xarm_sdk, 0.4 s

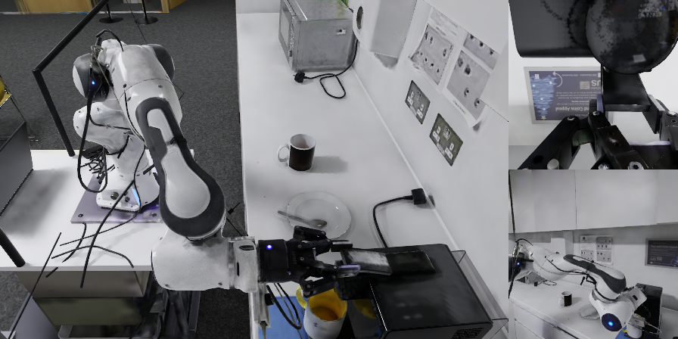R 583 -577 280, 100 4 -2, -4 100 0, 44. Camera 409 -950 819, 1 75 -66, 100 -1 0
arm.set_servo_cartesian([582.8, -576.8, 280.1, -174.8, 88.9, -172.5])
arm.set_gripper_position(427)

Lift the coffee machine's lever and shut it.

arm.set_servo_cartesian([610.3, -575.0, 311.9, -180.8, 59.8, -177.9])
arm.set_gripper_position(41)
